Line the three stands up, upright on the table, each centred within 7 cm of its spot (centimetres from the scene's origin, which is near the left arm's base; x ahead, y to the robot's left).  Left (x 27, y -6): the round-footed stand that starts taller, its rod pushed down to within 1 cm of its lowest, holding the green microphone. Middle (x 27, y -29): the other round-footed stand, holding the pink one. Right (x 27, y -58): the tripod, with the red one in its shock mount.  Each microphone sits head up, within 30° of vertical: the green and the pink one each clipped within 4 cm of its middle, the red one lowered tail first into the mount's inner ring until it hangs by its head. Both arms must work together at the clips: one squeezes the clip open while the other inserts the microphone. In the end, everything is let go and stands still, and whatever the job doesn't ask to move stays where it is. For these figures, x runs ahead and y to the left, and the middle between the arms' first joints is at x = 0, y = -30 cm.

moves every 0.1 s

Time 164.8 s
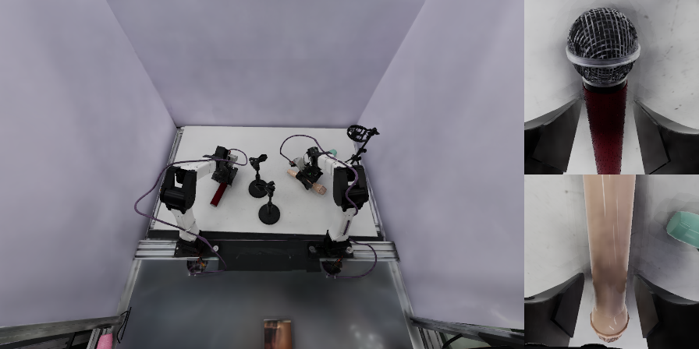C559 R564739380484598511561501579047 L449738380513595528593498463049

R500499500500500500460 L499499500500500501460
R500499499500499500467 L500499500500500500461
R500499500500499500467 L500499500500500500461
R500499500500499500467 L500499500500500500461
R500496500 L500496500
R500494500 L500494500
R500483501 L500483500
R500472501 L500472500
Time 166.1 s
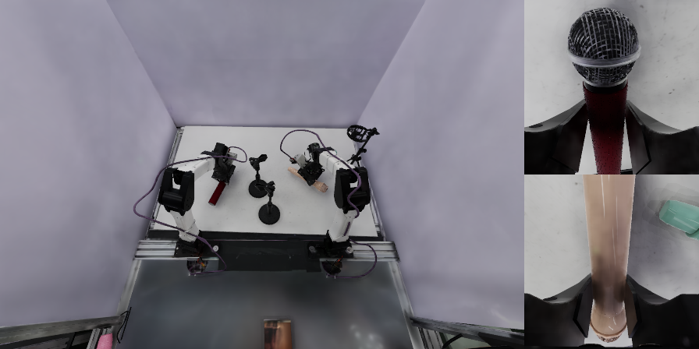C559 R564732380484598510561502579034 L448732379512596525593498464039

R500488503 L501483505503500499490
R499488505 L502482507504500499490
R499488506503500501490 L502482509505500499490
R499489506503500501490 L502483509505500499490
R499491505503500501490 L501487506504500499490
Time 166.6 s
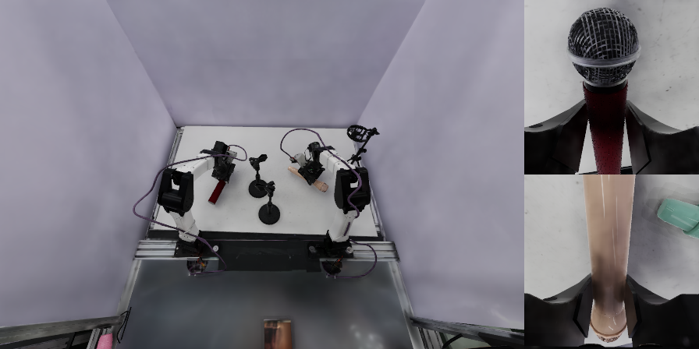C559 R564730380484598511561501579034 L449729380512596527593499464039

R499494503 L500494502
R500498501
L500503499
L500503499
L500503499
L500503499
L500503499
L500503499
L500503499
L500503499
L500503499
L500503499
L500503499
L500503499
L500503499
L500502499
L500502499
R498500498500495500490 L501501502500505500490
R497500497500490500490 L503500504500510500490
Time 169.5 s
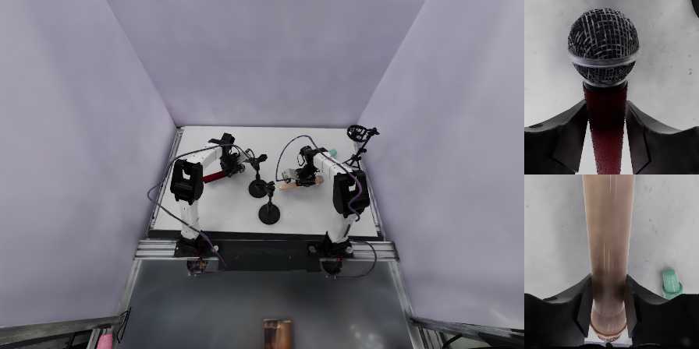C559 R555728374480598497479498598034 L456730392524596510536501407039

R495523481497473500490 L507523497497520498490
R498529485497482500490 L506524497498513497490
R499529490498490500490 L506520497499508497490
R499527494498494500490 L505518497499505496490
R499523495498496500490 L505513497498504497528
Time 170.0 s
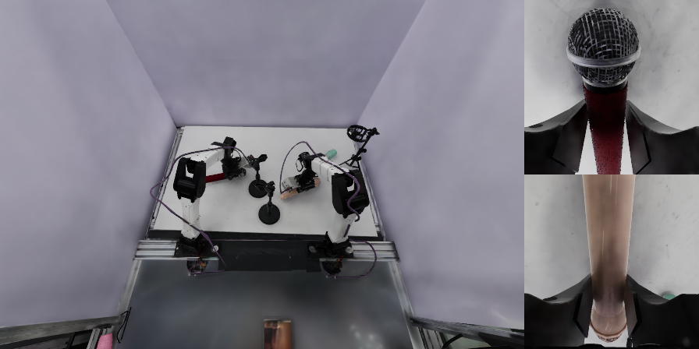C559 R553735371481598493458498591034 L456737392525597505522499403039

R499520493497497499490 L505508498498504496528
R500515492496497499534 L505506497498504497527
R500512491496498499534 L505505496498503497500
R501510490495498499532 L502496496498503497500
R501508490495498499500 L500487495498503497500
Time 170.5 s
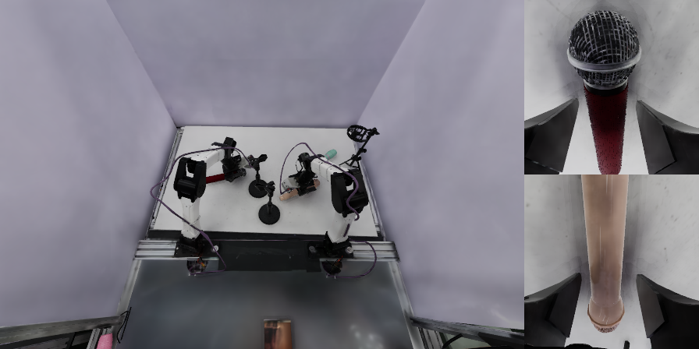C559 R553736372481598494457497590066 L456738392525597505521500402066

R503496491495498499500 L495473493498501497500
R505484492495498499500 L489458493499500496500
R502470490496500502494 L480445491502492493500
R498459488498501505494 L472435490507486490500
R485456476500506515495 L461432485510475487500
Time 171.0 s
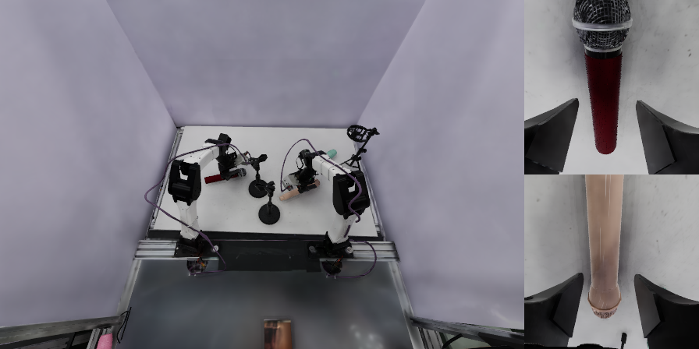C559 R552729372478597495457495590061 L451726390529595508526501404066

R472457466501510523500 L454439476509468485500
R459467459500513532500 L454448472508464482500
R451479454497515537500 L457452475509462481500
R447489460495516541500 L461456479511460479500
R444491466495516544500 L465457481512460479500
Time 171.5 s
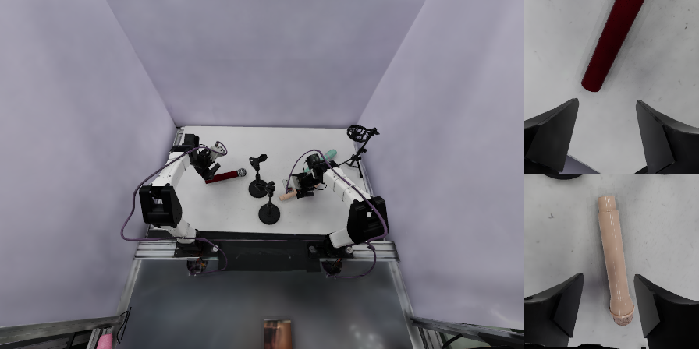C559 R541716358445583505475478595061 L432708379534588534566503425066

R447487471496515547500 L469462484513460479500
R450481474497513548500 L472465487513460479500
R454470476496510549500 L473468488514460479500
R458461477494507549500 L472468489514460479500
R464455478491502547500 L468464488514459479500
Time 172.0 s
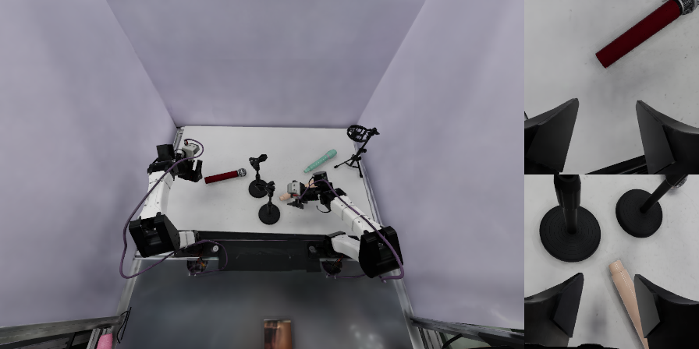C559 R528710347412545516505475597061 L419697371526574562594495467066

R470452477488497543500 L464460487515459479500
R477455479486494536500 L463459486514460480500
R482460481486492530500 L464462485513462481500
R488467483487492523500 L474470489511471484500
R491473485488492518500 L481478493509479487500
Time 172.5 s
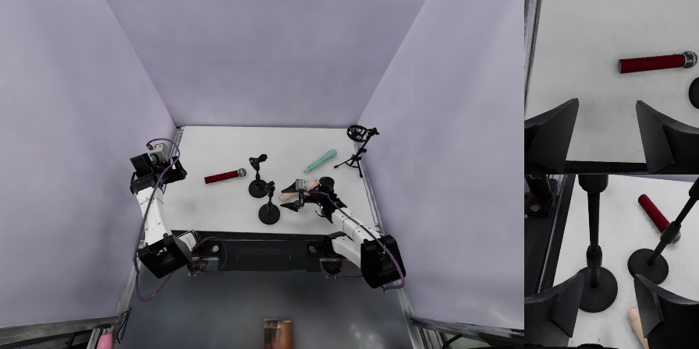C559 R521697341401510508507491599061 L405685364504562579597478512066

R493481488490493513500 L491486498507488492500
R495488490491494509500 L496491501505494495500
R497494493493496506500 L498492503505497497500
R499498495494498503500 L498493503504498499500
R500502496495499502500 L498493503504499500500
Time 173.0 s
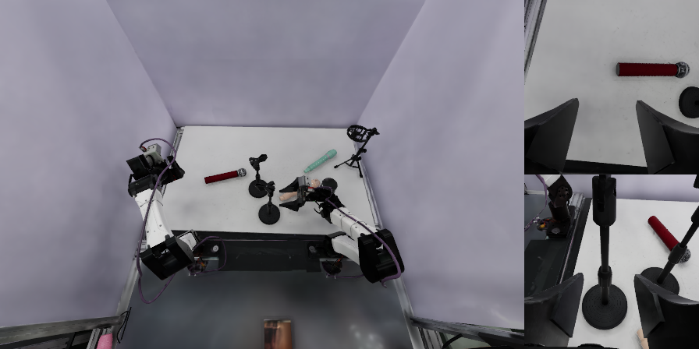C559 R519691339400500501501497600061 L404684363502560580594472519066

R500506497495500500500 L498493503504499500500
R500507498496500500500 L498494502504499500500
R500509499496501500500 L498495501503500500500
R500508500496501500500 L499497500
R500506500 L500500500
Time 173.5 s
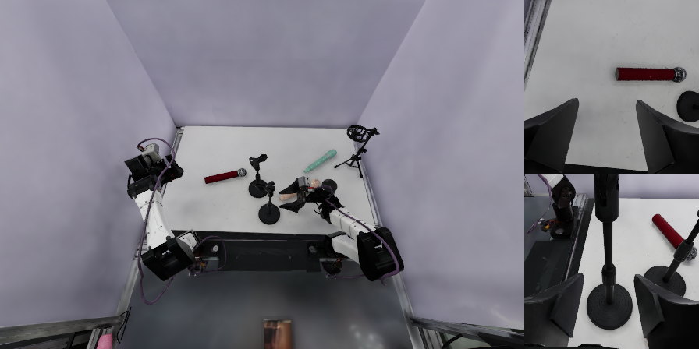C559 R520693338400500500500501600061 L403682364501557582594472519066

R500501501
hold
hold
hold
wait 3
R497500501
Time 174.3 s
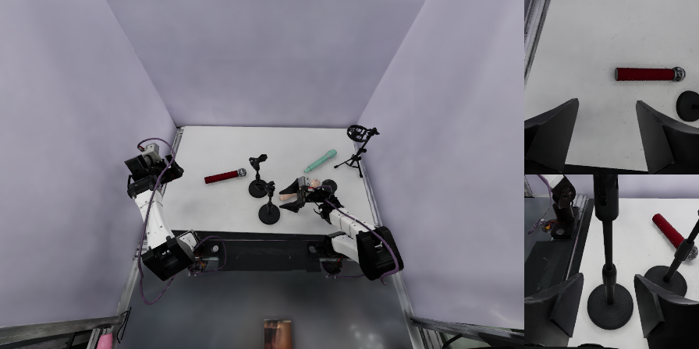C559 R520693338400499501501501600061 L403682364501557582594471518066

R494500500
R487500499500503500500
R481501498500503500500
R475501500500504500500
R472500503500505500500
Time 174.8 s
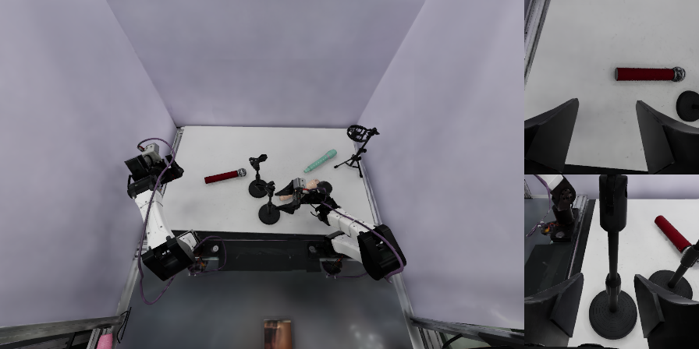C559 R514694336400500501501502600061 L403682364501557582594471518066

R471500507501505500500
R471497509502504500500
R478492511503504501500
R484486512505504502500
R491484511506503503460
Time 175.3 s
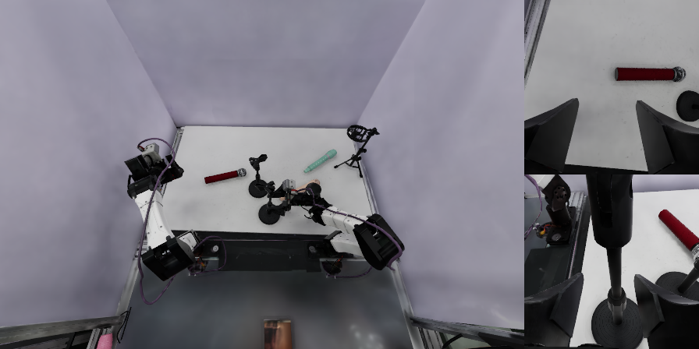C559 R506697336400503504504506600056 L403682364501557582594472518066

R494485509506502503460
R496485507505501503460
R498486506505500503477
R498486504505499503482
R498487502504498503490
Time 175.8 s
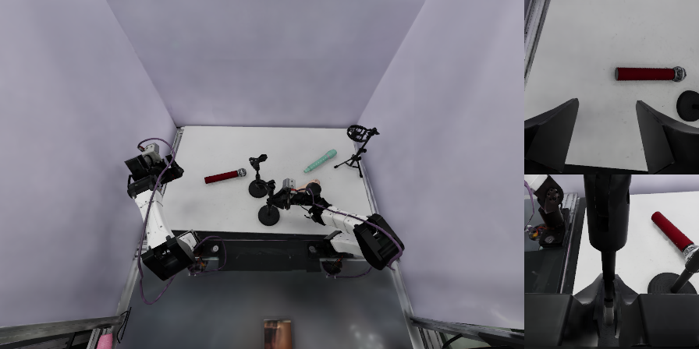C559 R506696338400503507507504600011 L403682364501557582594472518066

R498488501503498502491
R498488500503498502491
R498486500503498502491
R498484500503498502491
R498473500503498502491
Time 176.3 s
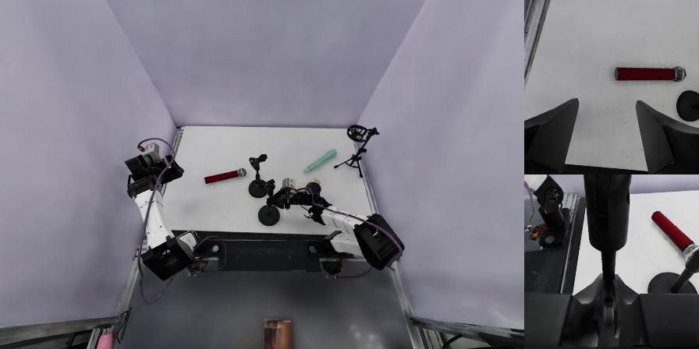C559 R506696338400503507507504600011 L403682364501557582594472518066

R498463500504498503491
R498457499504498503491
R498452500507498505491
R498457501508498506491
R498464501508498506491
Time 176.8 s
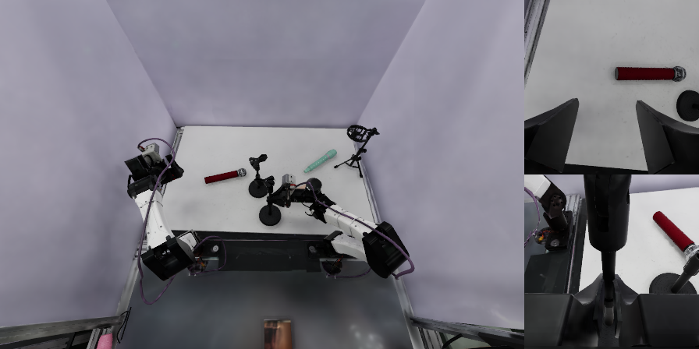C559 R506691338400506507507508599011 L403682364501557582594472518066

R498470500508498506491
R498471500508498506491
R497469501509498507491
R497467501510498507491
R497468501510498507491
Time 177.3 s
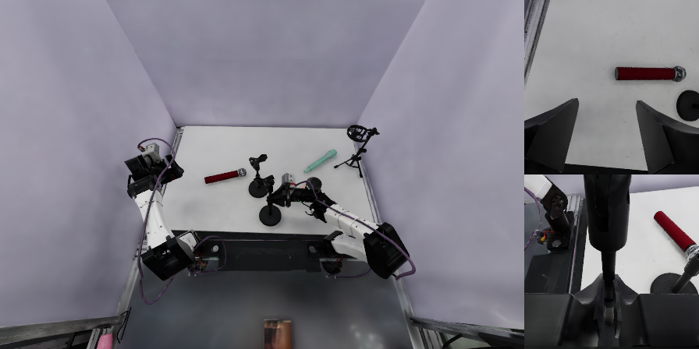C559 R506689338400506506507508599011 L403682364501557582594472518066

R498474501509498506491
R499485500506499504491
R499496501503500502491
R500502502
R500503502
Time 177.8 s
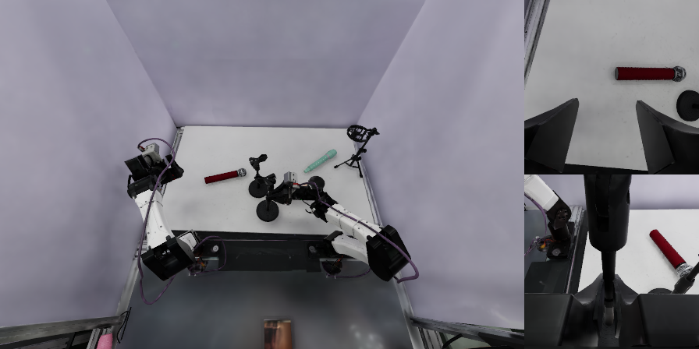C559 R505683337400500504504501600011 L403682364502557582594472518066

R500504502
R500505502
R500506501
R500506501
R491503502499502500491
R482500503500503500491
R462499510500509500491
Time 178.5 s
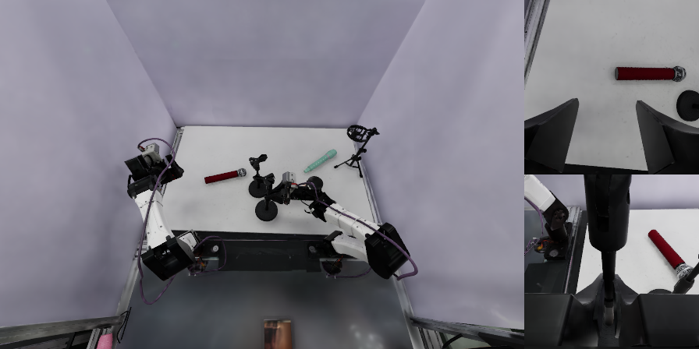C559 R504683338400500506506500600011 L403682364502557582594472518066

R445496515500513500491
R433490527502521502491
R430485538504528503491
R432482547506535505491
R433479552506538505491
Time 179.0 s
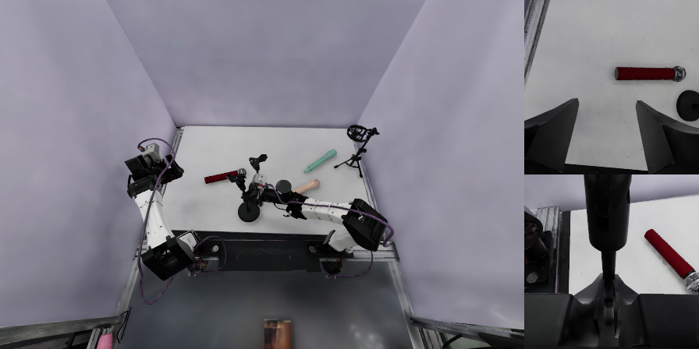C559 R476690342403509523523503597011 L403682364502557582594472518066

R434478552507541506491
R436477551506542507491
R439479547506544507491
R443480544506545507491
R453481538505547507491
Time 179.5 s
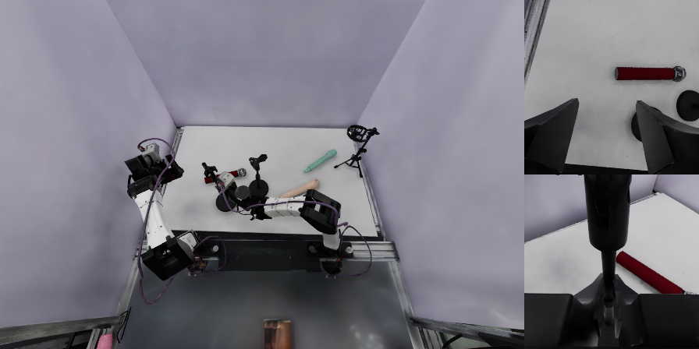C559 R447692355422506562562497579011 L403682364502557582594472518066

R463484532504548505491
R480488523503548504491
R492491517502547502491
R506502512501539500491
R513511508500532498491
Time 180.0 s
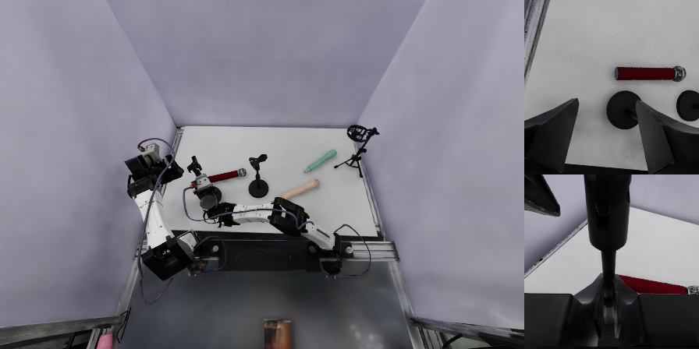C559 R433692360458499591591499542011 L403682364502557582594472518066

R517518506500521497491
R515521504500514497491
R511516503500508498491
R507516501500504497491
R504517499500502495491
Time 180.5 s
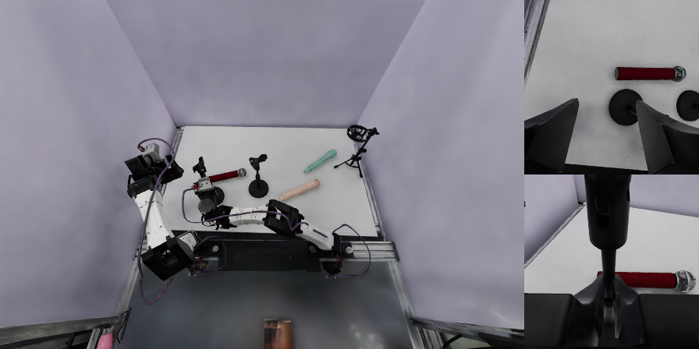C559 R437696362472498596596501528011 L403682364502557582594472518066

R503518499499501494491
R503518498499501493540
R503518498499500493540
R503519497499500492540
R503524497498500489509
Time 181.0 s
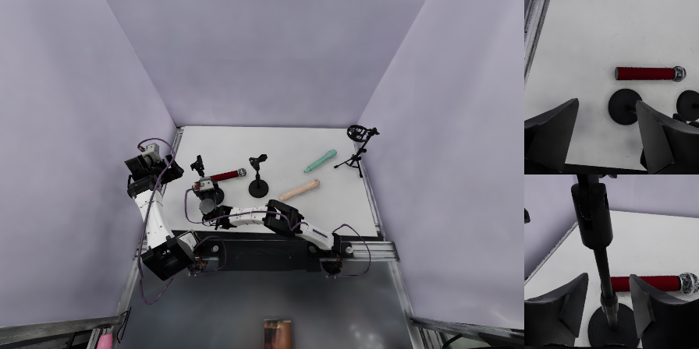C559 R437694362473494596596507528052 L403682364502557582594472518066

R506525489498500487505
R508525480497500486500
R517523468498500486506
R524514458498500488506
R543506466498499490500
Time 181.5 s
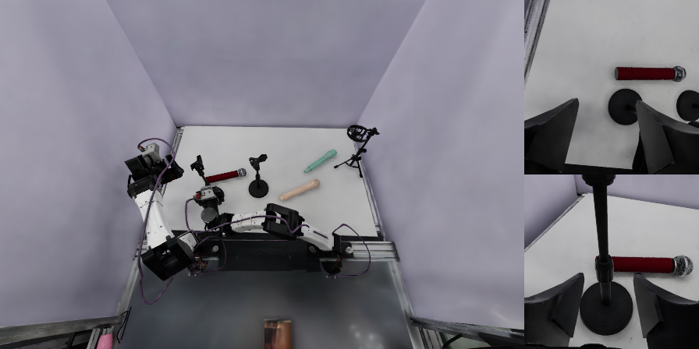C559 R439702355472499596596500528060 L403682364502557582594472518066

R559494480499499494500
R575491500499498497500
R582493514499497499500
R583502517499494499500
R582508514499491499500
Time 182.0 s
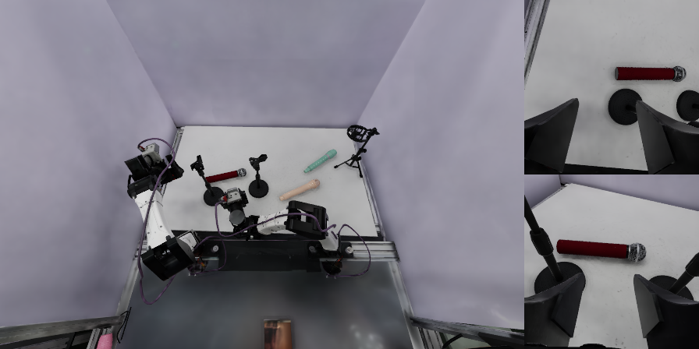C559 R470702353469501595595494531060 L403682364502557582594472518066

R577513512499488500500
R572515512499485502500
R560514520500485503500
R550513526500485503500
R527509519500487502500
